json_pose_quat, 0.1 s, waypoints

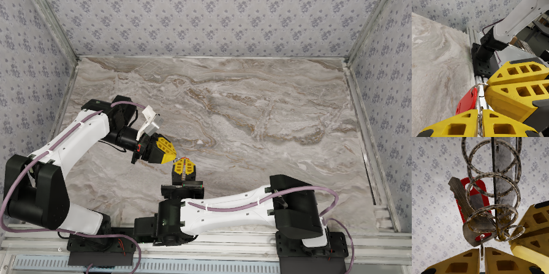R 154 55 238, 99 2 -10, -1 100 8, 3. L 174 87 237, -27 -94 -22, -88 15 46, 1. Camera -163 -17 925, 50 3 -87, 3 -100 -1
{"right": {"position": [0.154, 0.055, 0.238], "rotation": [0.669, 0.023, 0.742, 0.034], "gripper": 0.003}, "left": {"position": [0.174, 0.087, 0.237], "rotation": [0.575, 0.606, -0.492, 0.244], "gripper": 0.001}}

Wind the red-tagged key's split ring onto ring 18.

{"right": {"position": [0.153, 0.055, 0.237], "rotation": [0.666, 0.026, 0.744, 0.034], "gripper": 0.000}, "left": {"position": [0.172, 0.087, 0.238], "rotation": [0.581, 0.607, -0.484, 0.244], "gripper": 0.000}}
